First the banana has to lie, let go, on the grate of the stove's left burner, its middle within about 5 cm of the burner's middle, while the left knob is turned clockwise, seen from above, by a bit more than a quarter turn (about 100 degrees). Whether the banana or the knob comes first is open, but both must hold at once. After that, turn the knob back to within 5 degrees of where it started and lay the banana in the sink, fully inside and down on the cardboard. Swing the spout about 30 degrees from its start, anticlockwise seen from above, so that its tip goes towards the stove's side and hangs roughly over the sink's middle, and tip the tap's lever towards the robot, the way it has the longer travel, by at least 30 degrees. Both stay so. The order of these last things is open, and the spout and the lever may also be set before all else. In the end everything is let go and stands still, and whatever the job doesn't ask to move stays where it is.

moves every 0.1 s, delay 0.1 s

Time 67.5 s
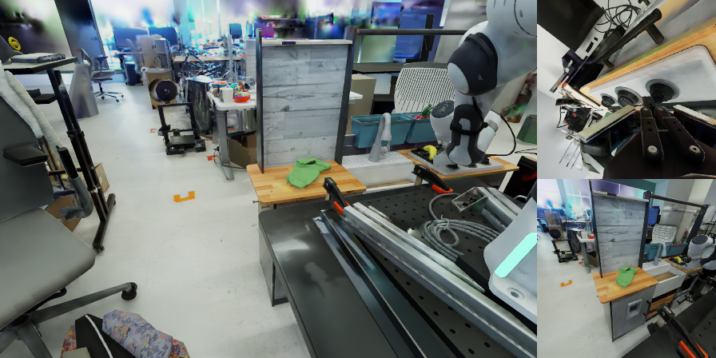C528 R691613493562569537425539554000e612504387

hold
R500497499
R500494498
R500491498
R500487497
R499485497500500500528
R497485497500500500528
R494488499500500500525
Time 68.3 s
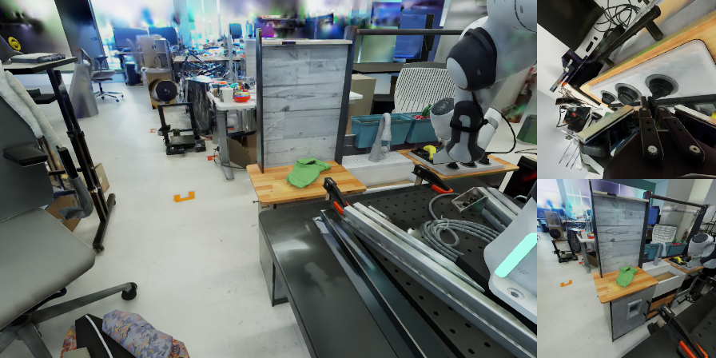C528 R691610494562569537425539553007e611502388

R491491501500500500516
R489494503500500500508
R488496504
R494497501
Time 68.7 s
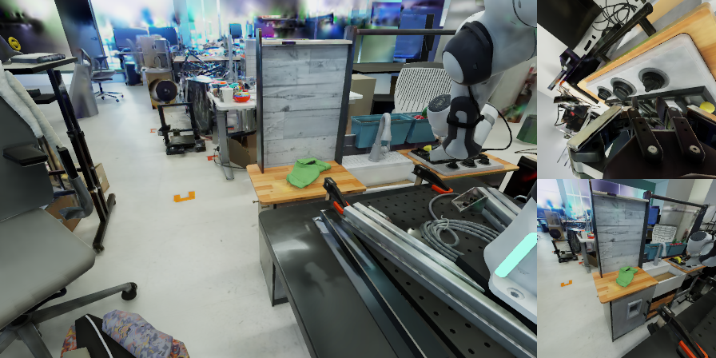C528 R687609495561570537424538553028e609499389

R499497499e500494501
R504496497
R507495496
R509495497500503499500
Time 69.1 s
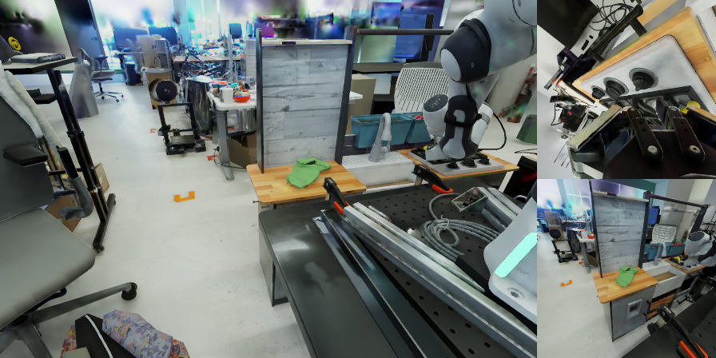C528 R684609496561570538423539551028e609499389

R509496496500503499500
R506497497
R503498498
R501499499
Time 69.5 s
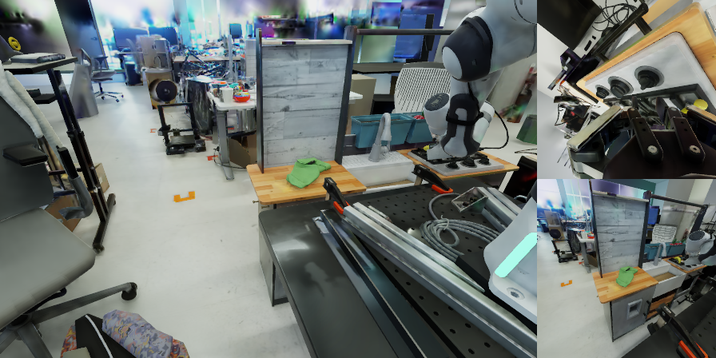C528 R686608496562570537425539553028e609498389

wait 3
R500503499
R500505500
R500507500
R501509501
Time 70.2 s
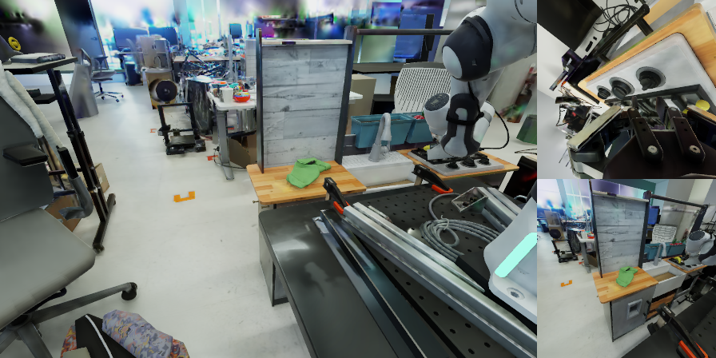C528 R686608495562570536425539554028e609498389

R501510502
R502511503
R502510504
R502508505
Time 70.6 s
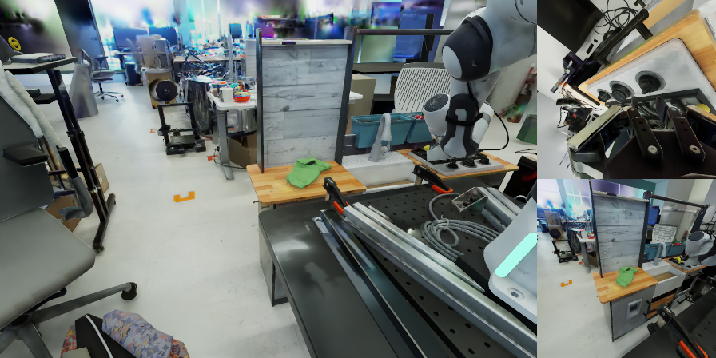C528 R686610494562570535426539554028e609498389

R502507506
R501506506
R501506506
R501505506
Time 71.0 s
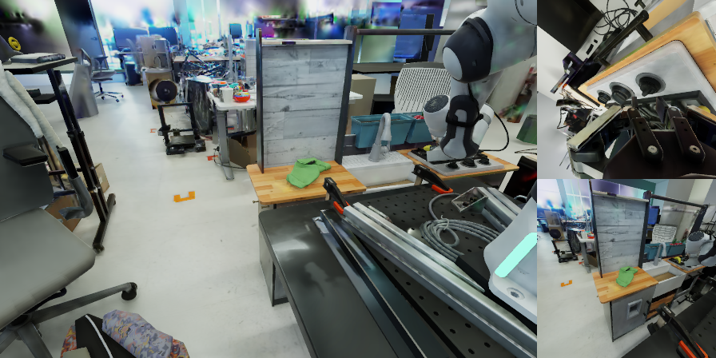C528 R686610494562570535426539554028e610499389

R501505506
R501502506
R500500505
R500498504
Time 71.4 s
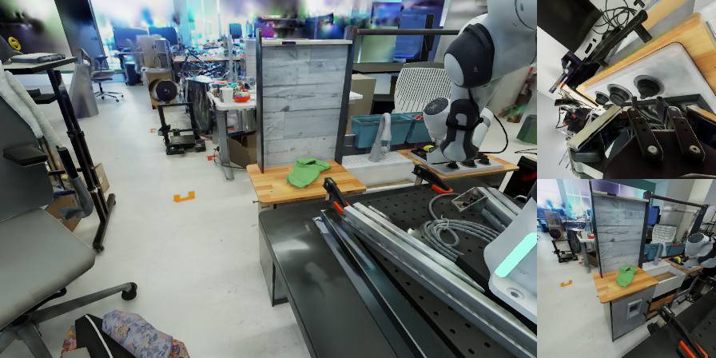C528 R686612495562570536425539554028e611501388

R500498502
hold
hold
R501500498
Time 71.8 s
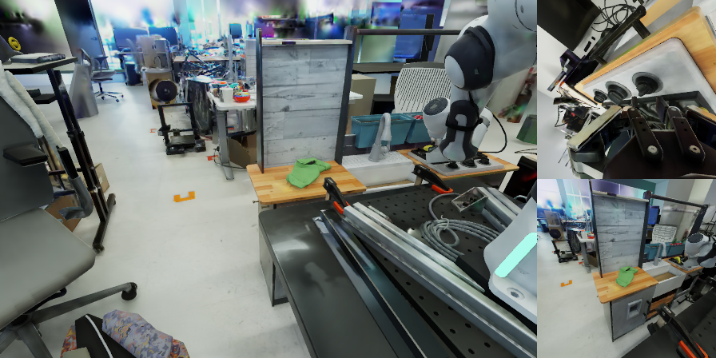C528 R686612496562569537425539553028e611502388

hold
hold
hold
hold
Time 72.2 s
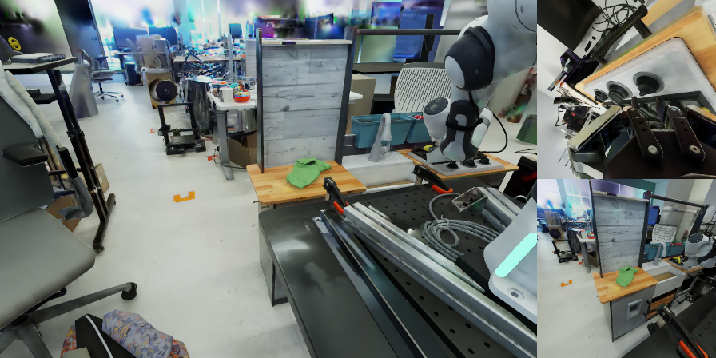C528 R687611496562569536425539553028e611502388

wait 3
R499499498
R500499497
R500499497
R500499497
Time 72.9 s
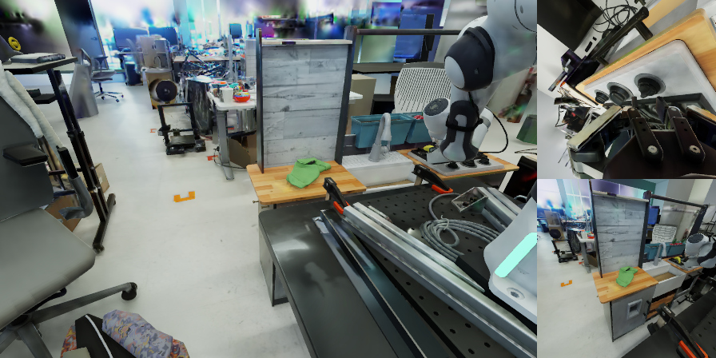C528 R687612495562569536425540553028e611502388

R500498497
R500498497
R500498498
R499497498
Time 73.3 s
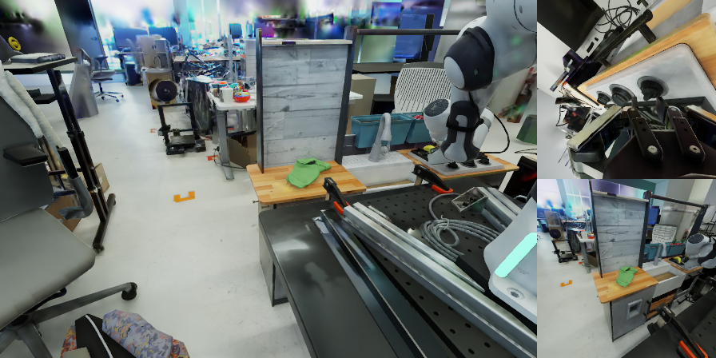C528 R688612494563569535426541553028e611502388

R499497498
R499498497
R499498497
R499498498502501502500e504492501
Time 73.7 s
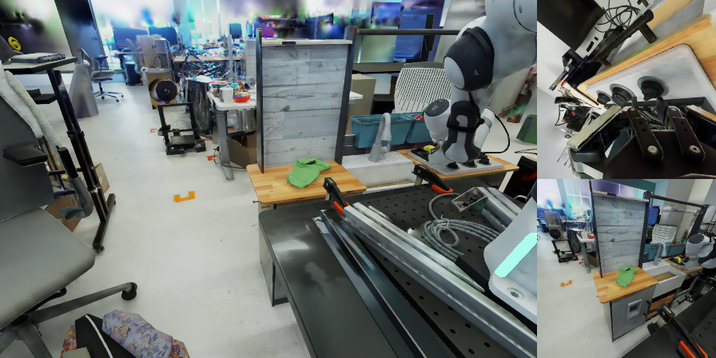C528 R688612494563569536425541552028e611502388

R499498498502501502500e504492501
R499498498502501502500
R500497498
R500498499
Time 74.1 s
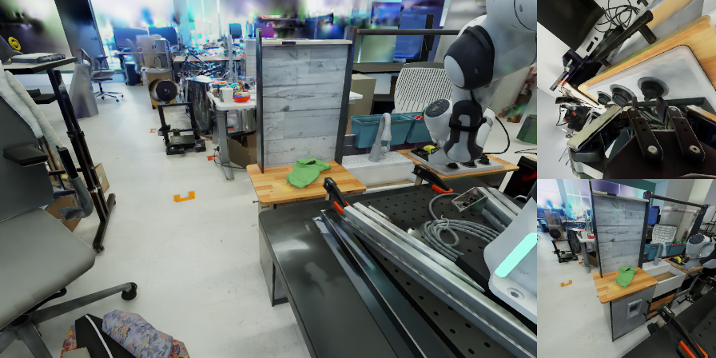C528 R688612494563569536426540553028e611501388

hold
hold
hold
hold
